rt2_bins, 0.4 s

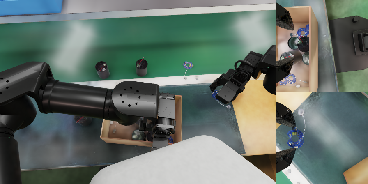R 424 -354 90, -1 -1 -100, 71 71 -1, 52. L 268 -45 173, -1 0 -100, 17 99 0, 65. Camera 148 28 861, 38 -2 -93, -7 -100 0

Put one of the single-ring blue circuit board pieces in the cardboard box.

0 126 143 140 128 127 141 131 131 139 140 128 127 126 79
